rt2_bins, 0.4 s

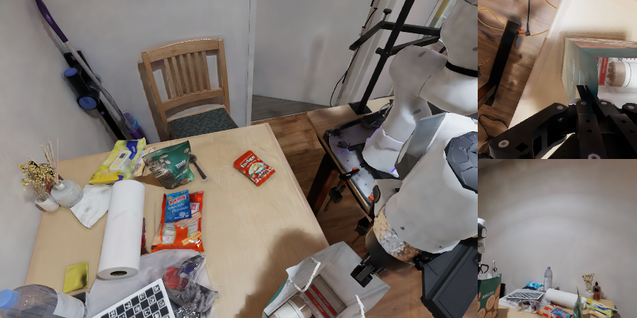R 392 354 259, -4 2 -100, 92 38 -3, 3. Camera 674 429 788, -17 -61 -77, -96 27 0

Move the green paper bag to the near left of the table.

0 128 128 119 128 128 128 255
